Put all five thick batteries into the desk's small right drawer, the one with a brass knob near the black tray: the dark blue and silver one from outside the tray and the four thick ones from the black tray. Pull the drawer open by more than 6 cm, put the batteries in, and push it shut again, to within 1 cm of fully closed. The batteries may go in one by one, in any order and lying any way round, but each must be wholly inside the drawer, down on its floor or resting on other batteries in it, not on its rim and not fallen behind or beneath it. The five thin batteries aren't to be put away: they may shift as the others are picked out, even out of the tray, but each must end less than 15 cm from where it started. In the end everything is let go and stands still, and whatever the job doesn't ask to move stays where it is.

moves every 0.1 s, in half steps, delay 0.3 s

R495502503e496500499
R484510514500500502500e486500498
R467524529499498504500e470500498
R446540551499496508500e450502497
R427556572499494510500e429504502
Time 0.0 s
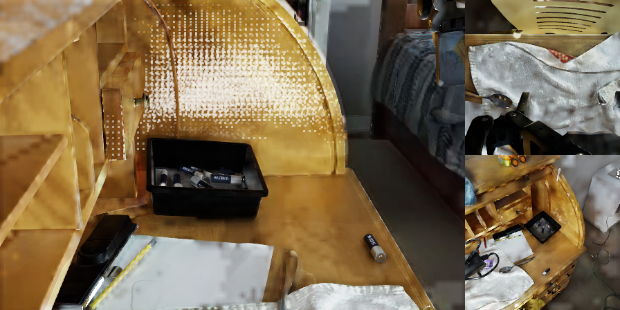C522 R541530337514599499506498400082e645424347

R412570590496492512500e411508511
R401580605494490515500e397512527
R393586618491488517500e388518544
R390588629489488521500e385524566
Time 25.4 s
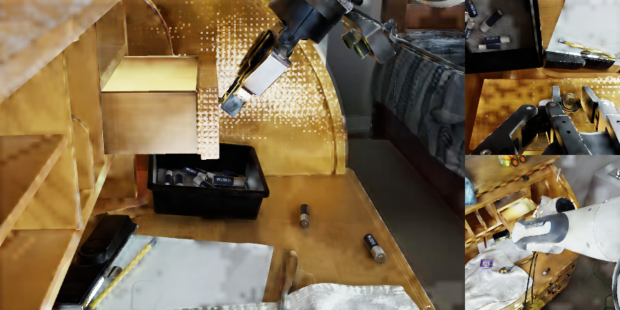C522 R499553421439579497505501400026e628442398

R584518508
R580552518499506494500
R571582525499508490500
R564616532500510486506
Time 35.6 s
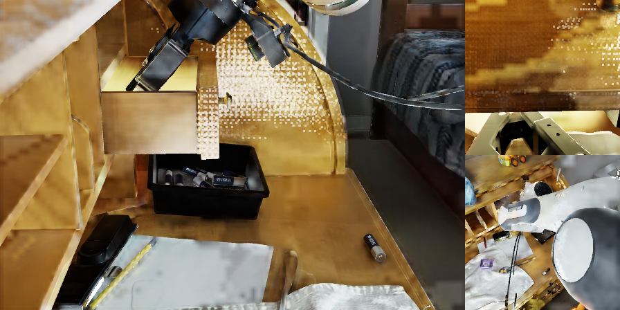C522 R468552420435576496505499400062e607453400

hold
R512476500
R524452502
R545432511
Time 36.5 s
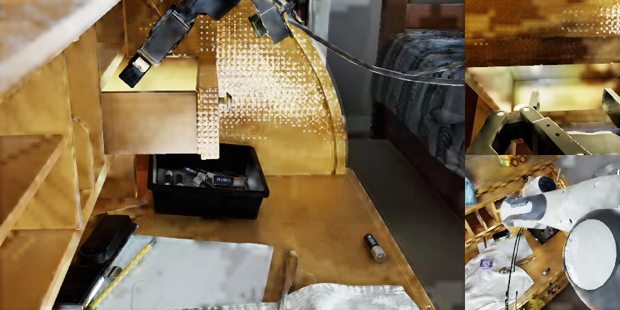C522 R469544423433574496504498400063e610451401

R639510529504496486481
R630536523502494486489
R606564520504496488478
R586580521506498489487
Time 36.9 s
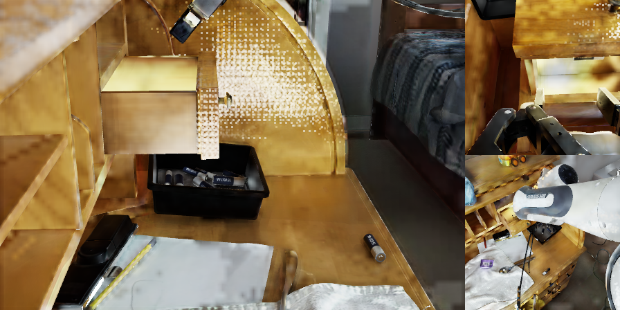C522 R486533434435576499501499400054e626443399

R557604525507502491483
R536624532511504492490
R515640537515506492494
R498648538515506494500
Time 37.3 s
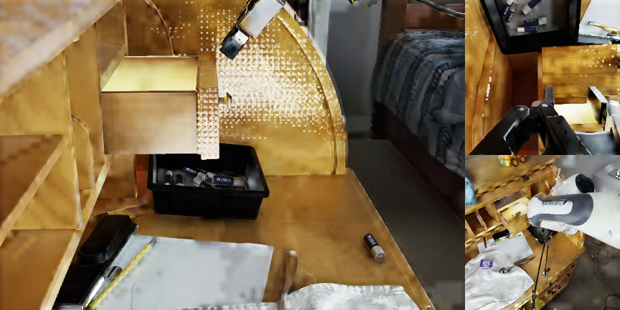C522 R500541440439579500500500400033e632442400

R485636536513506494500
R476620541511508496500
R474590539509508497500
R477568535508508499500
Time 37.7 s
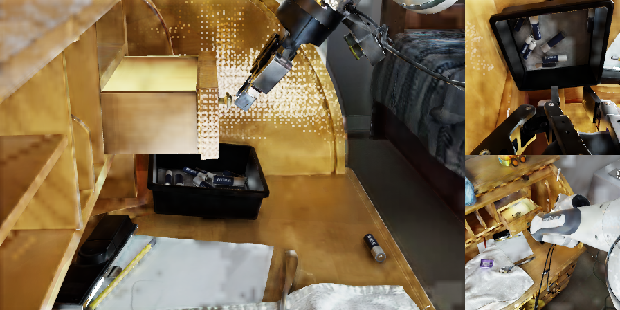C522 R504562447443582508495507400025e623447402

R482538524506504499500
R489516517
R495502509
R499496508
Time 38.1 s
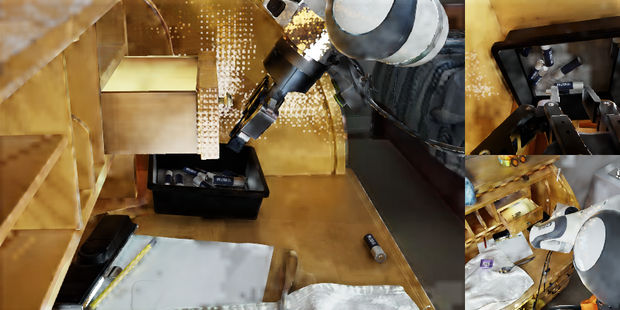C522 R501576451445582514492511401025e612454405

R503496505
R504498503
R504500501
hold
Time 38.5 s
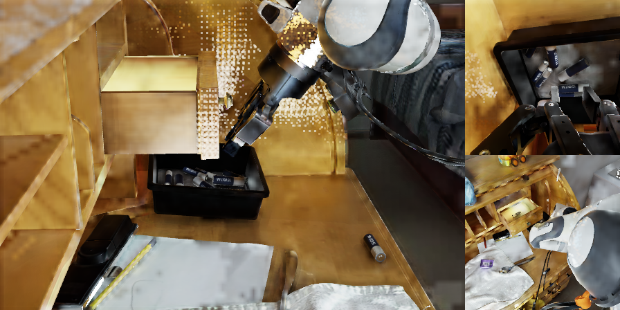C522 R500578452445582515491513401025e610456405

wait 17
R499520508504502501500
R494540515506502501500
R492542515506502501500
R484550514506502501500
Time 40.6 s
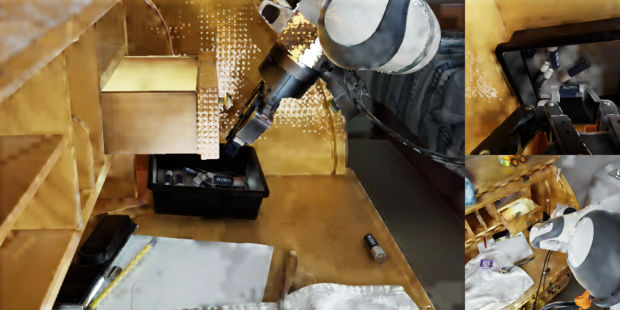C522 R500578453445582516491513401025e609456405

R479554517
R474554522
R472546522503502505500
R474542522
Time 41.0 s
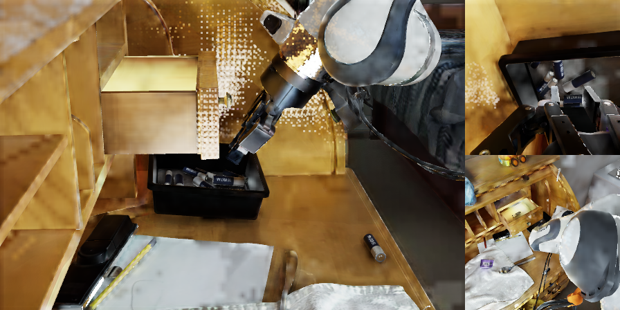C522 R501582454446582519490516402025e606458404

R475540519
R476538515
R478536515
R478534513
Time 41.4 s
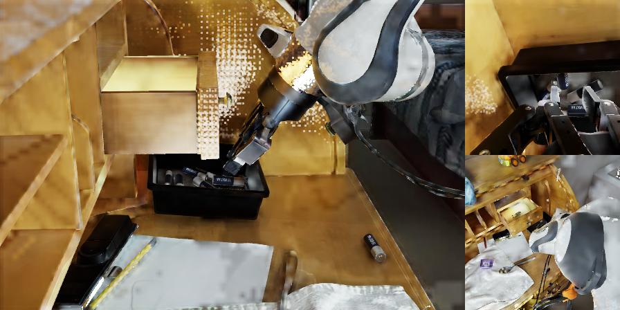C522 R500587456447582521489518402025e603461405

R480536513
R480534513
R480530511
R482526510
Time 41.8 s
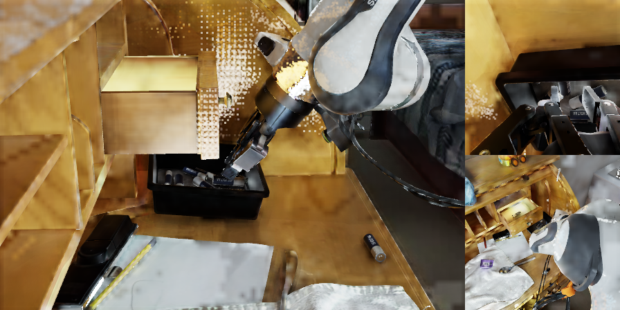C522 R499589456446582521488518402025e602464406

R482522510
R484520510
R484518510
R487518508
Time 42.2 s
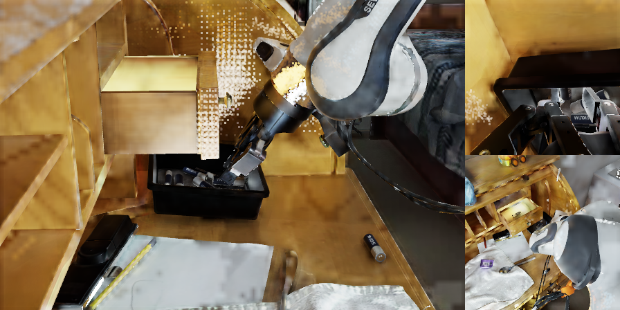C522 R499591457446582521488517402025e601465406

R487518506502498500475
R491514505502498500475
R493508503502498500477
R498502502502498500486
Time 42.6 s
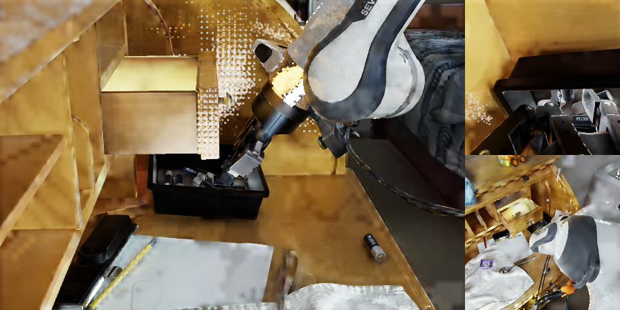C522 R498592457446581521488517402025e601466407

R502500500500498498487
R502500498500498498487
R502500498498500498487
R502500498
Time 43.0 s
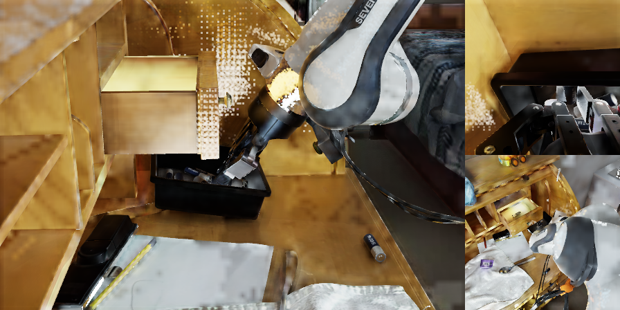C522 R496593458445581522488518402013e600469407

R502502498
R502502498
R502502498
R502500498
R503500496
R505500497
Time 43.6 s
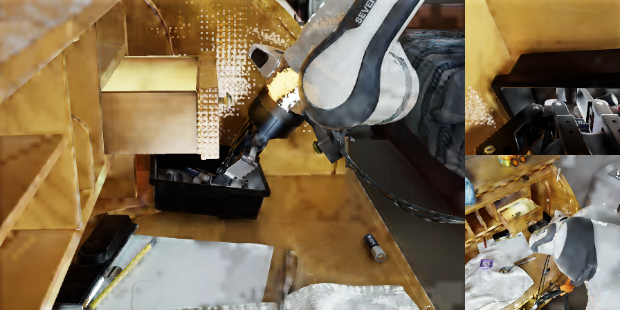C522 R496593458445581522488518402013e600469407

R505500497
R505500497
R505500497
R505500497
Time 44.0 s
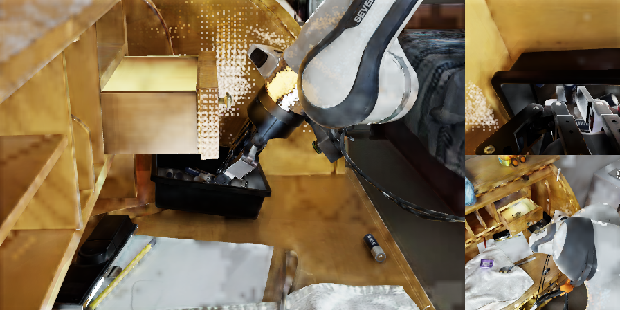C522 R496593458446581521488518402013e599469407

R505500497
R505500497
R503500496
R503500496
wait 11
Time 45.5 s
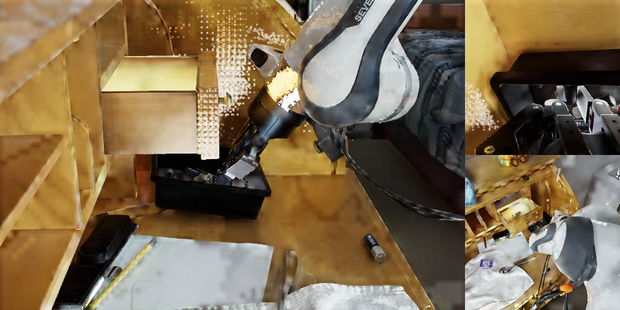C522 R497593458446582521489518402013e600468407

R505478497
R509456493
R515416484500500502490
R520380477499502504490
R529350468497502506490
R540334463495502507490
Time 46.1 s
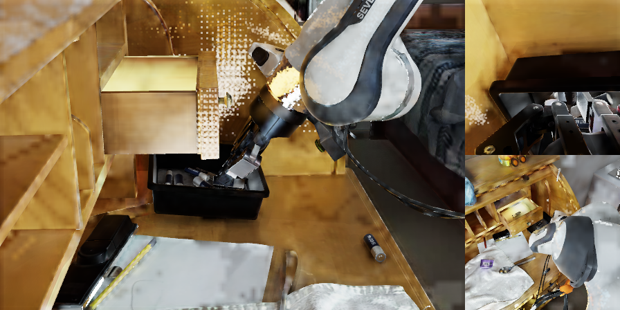C522 R497593457446582521489518402013e600467407

R548330461495502505490
R553332459497502506490
R547334458499502506490
R535336457499500506490
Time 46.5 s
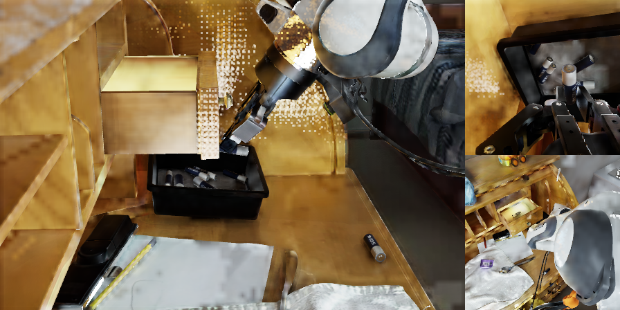C522 R499574452445581520488516402013e608454401

R520348461501500506490
R507360467501500506490
R482382473501502506490
R459400476501502506490
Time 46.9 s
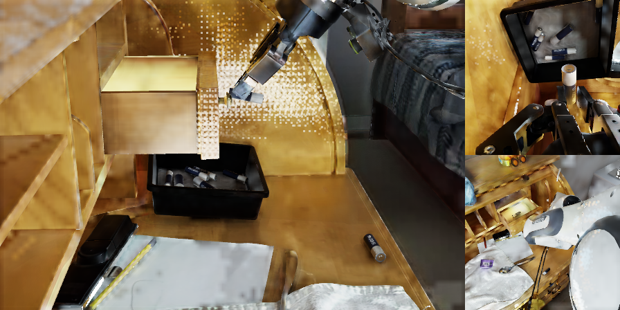C522 R504552445442580518488513402013e621440393

R435420478503502509490
R414430481501500508490
R401438485501500510490
R392450490501500510490
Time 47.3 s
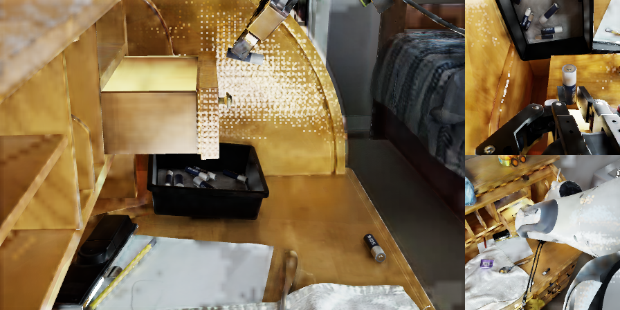C522 R502538439442579517488512401013e626434384

R388462493501500510490
R403472500501498508490
R409496501501498508490
R415514503501498508490
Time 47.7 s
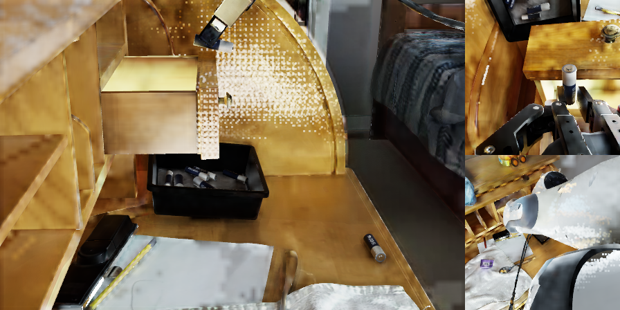C522 R492533433440579516488511401013e621434381

R427540501499500506490
R435554500499502504490
R445548504
R446538510503502507490
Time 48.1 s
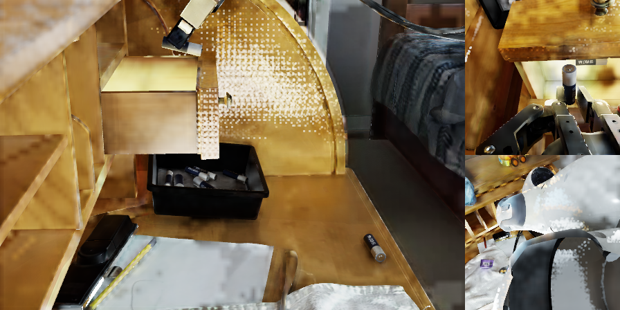C522 R483535429440579515488510401013e615436381

R447528516503500509490
R448520521503500509490
R450514523504500511490
R452510523504500511490
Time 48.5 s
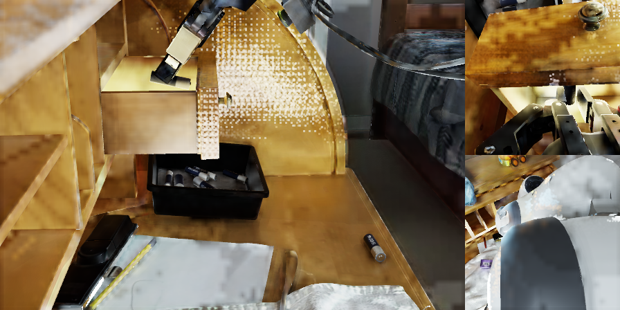C522 R480545426443581514487508401013e608440383

R452506521504498511490
R455504520505498509490
R454502521505498509490
R454504521504500511490
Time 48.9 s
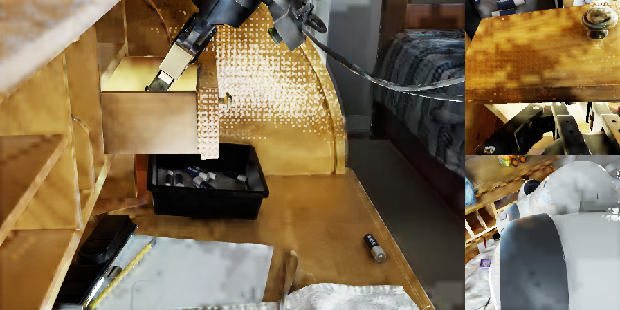C522 R477549426443581514486508401013e605443384

R457502520504500511490
R461498518504498511490
R463494519505498509490
R465488519505498509490
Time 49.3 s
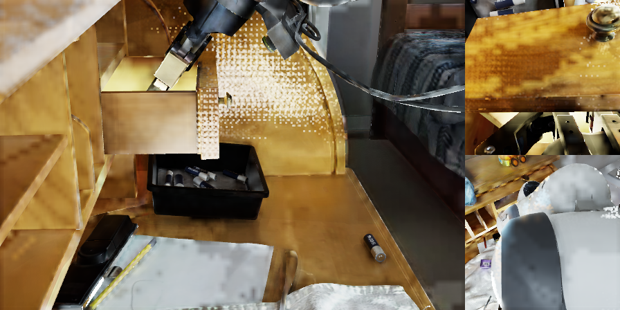C522 R476552427443581515486508401013e603444385

R465486519505498509490
R467486517505498509515
R472490514503500509515
R482496511501500506515
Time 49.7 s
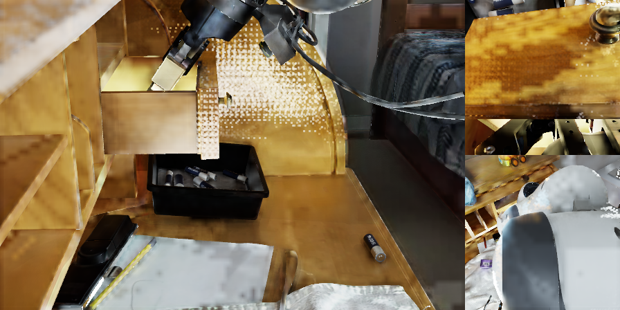C522 R475552427442580515486508401013e602445385

R491500507499500504508
R497500504
hold
R504496499
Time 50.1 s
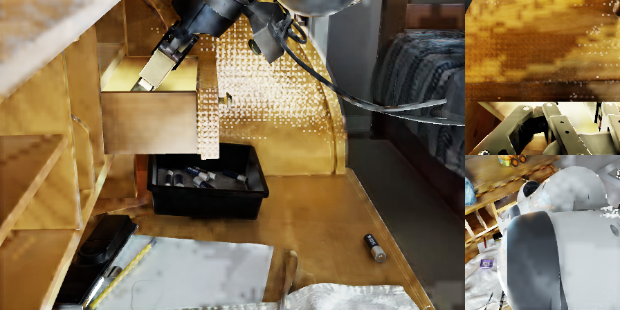C522 R471551429440578516487509401028e601447386

R505496497
R505496495
R505498495
R505500497
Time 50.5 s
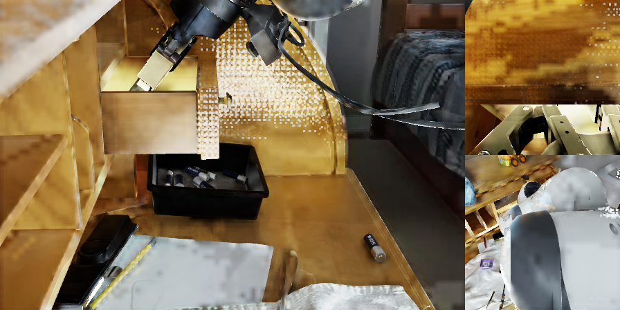C522 R471551430439578516486509401028e600448387

R507502497
R507502497
R507502497
R507502497
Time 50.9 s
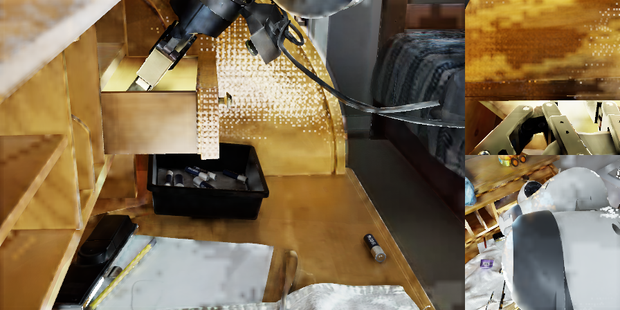C522 R470551429439577515486509401028e600448388

R504500499
R504498499
R502498500
R502496500
R502496500
R502496500
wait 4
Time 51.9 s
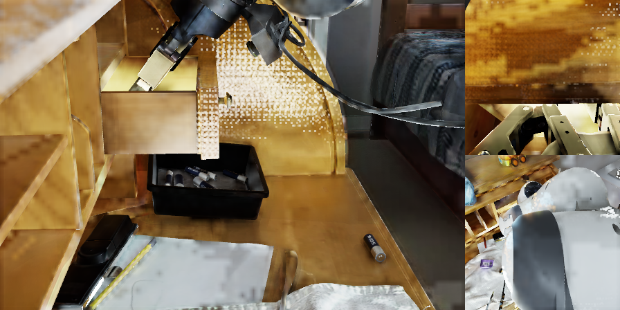C522 R471551429439578515486509401028e601448387

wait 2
R515478496
R527456494
R546430501498502500500
R565414510498504500500
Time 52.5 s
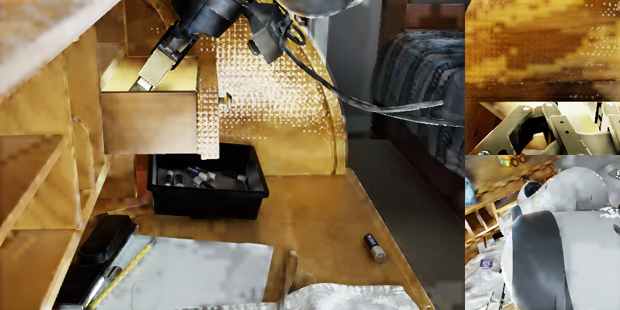C522 R471551429439578515486509401028e602447387

R586414521494508499500
R603422528492510501500
R615450529490510502500
R621474530489510504500
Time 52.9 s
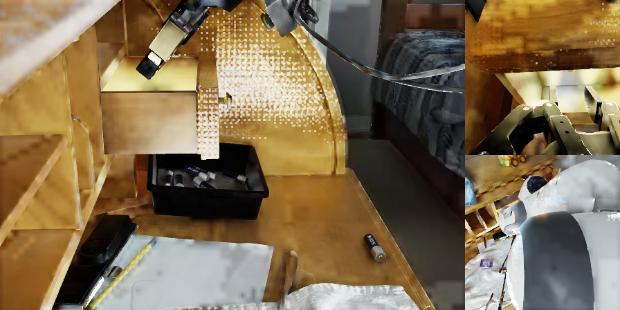C522 R476541430438577515485507401028e609442386

R615510529489512504500
R603532529489512506500
R574556529491514509500
R552570530492516511500
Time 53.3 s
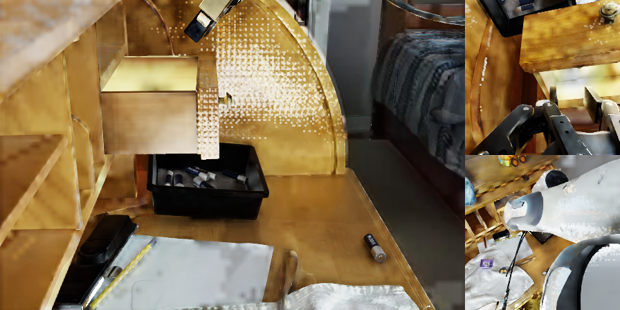C522 R492533434438577514480502402028e622435385

R519596533492520515500
R501618536490522515500
R480640541490524515500
R465652543490526513500
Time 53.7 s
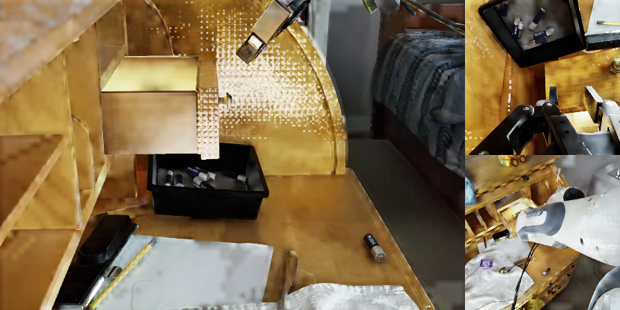C522 R506542438439578516473498404028e629435388

R451646543492524511500
R439636545495524509500
R437608545497520508500
R441586544499518506500
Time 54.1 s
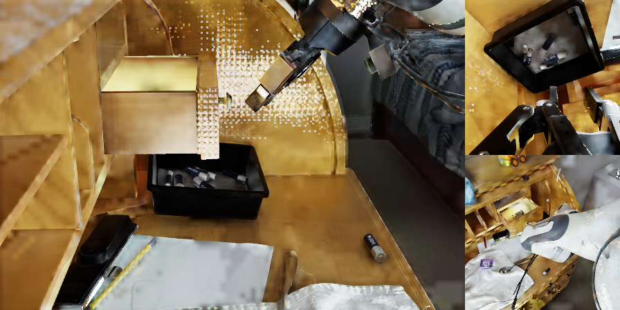C522 R509560442438576519463493407028e623443398

R454556538499512504500
R467532531502510502500
R478518527504508503500
R484512524504506501500
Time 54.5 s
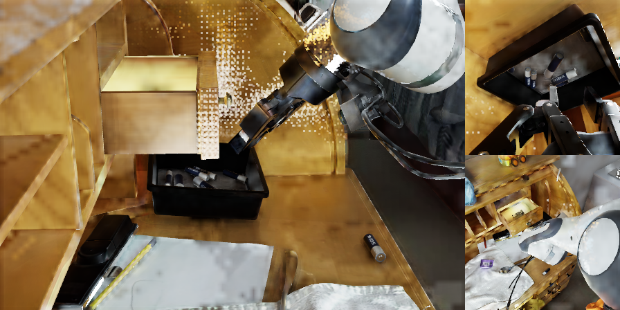C522 R503575444438575521456488411028e613454406

R487514520504504501500
R487514518504504501500
R488514514
R491512509
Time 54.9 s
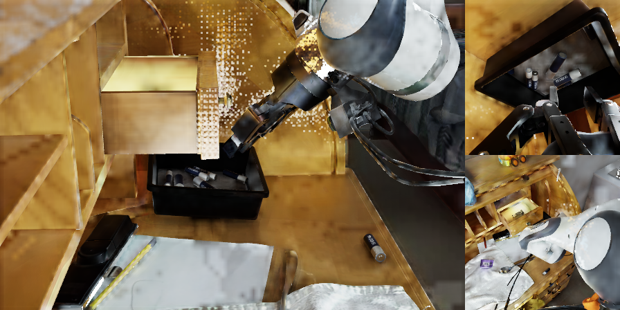C522 R501577446438575522455488412028e611457407

R493508505
R497504504
hold
R502496502
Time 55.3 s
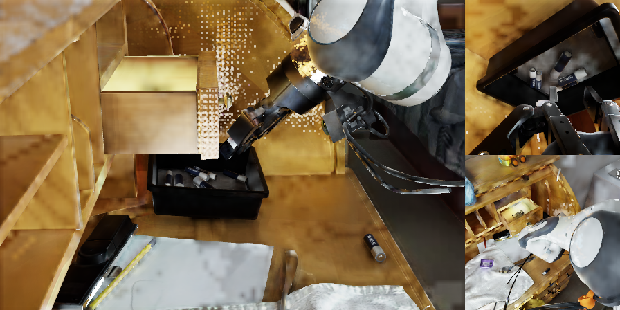C522 R500578448438575524453489412028e609459407

R504496501
R504496499
R505498497
R505496497
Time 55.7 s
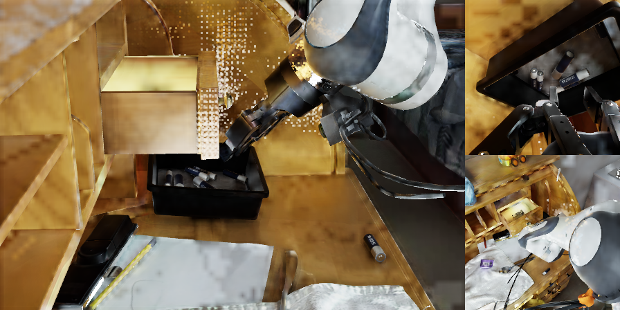C522 R499579448438574524453489412028e608460407

R505498497
R505498497
R505498497
R505498497
R505498497
R505498497
R504496499
R504496499
R502496498
R502496498
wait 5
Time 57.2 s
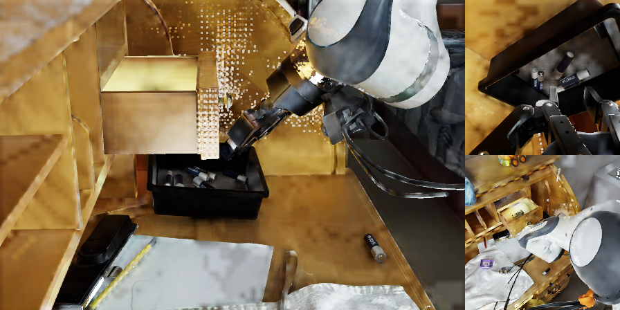C522 R500578448438575524453489412028e608459407

hold
R485522504498504500500
R472540510496506499500
R470542510496506499500
R459552514496508499500
R453556515496510499500
R453556517496510499500
R457548516496508499500
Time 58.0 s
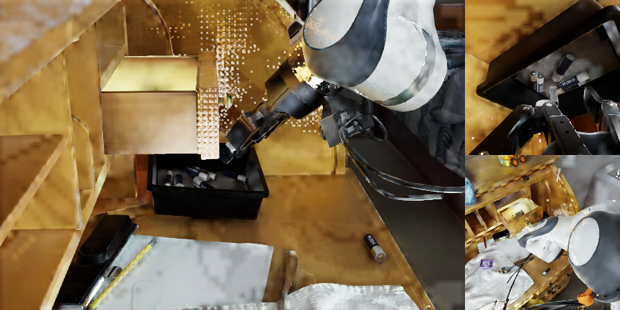C522 R499580448438575524452489413028e607461407

R461544516496508499500
R467540517498506500500
R469538518498506500500
R472536514
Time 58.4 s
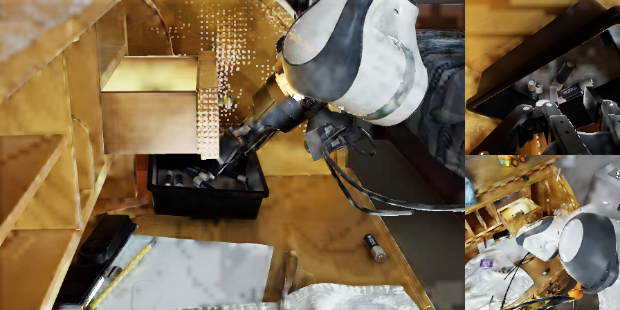C522 R495585449439576525450488415028e603465407

R474538512
R474538512
R476538511
R478532511
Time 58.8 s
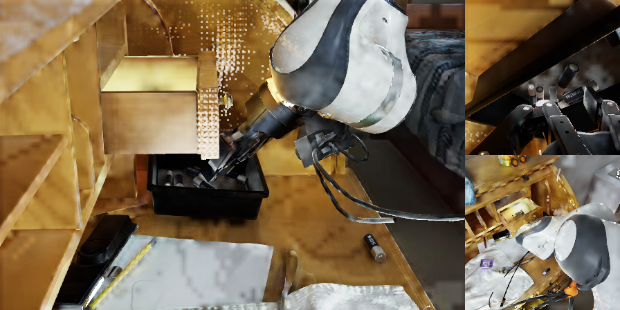C522 R493588450440576525449487415028e600467407

R480528509
R482524510
R485522508
R485520508
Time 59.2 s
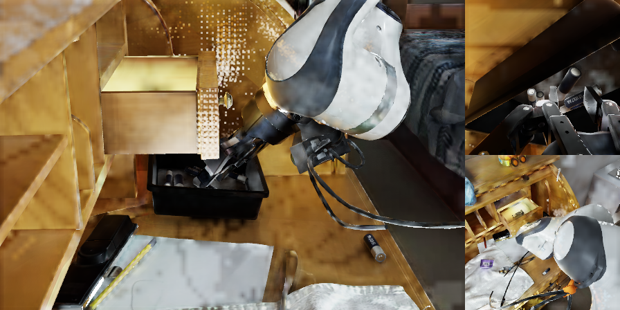C522 R492590450440576525448487416028e599470408

R485520506
R487518504500502498472
R490514502500502500472
R493508503498502500474
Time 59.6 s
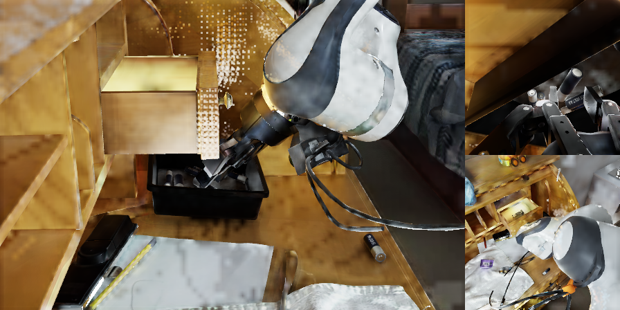C522 R492591451440576525448487416028e599470408

R497502504498502500483
R504500503498502500487
R506502501498502500487
R506502499498502500487
